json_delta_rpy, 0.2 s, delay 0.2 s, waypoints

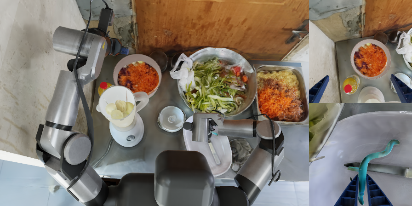R 345 -210 43, 21 -25 -95, -87 -49 -6, 12. L 535 220 517, 57 -7 -82, -15 -99 -2, 101. Camera 47 52 1261, 34 0 -94, 3 -100 1

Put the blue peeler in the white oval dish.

{"right": {"position": {"x": -0.5, "y": -0.3, "z": 5.1}, "rotation": {"roll": -0.1, "pitch": 0.1, "yaw": -0.1}, "grip": 0.31}}
